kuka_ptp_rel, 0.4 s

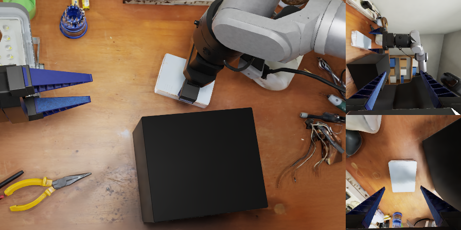R joints -93 -21 98 -60 81 -59 -104, 419 0 67, 0 -1 -100, -95 30 0, 102. L joints -7 46 6 -80 135 90 95, 317 203 273, 19 -98 -1, 1 0 100, 98. Camera 146 204 847, 22 -21 -95, -4 -98 20

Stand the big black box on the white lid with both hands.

R: PTP_REL {A1 -0.72, A2 -1.41, A3 -1.26, A4 -2.22, A5 0.57, A6 -1.21, A7 1.03}
R: GRIP(101.9)
L: GRIP(98.8)
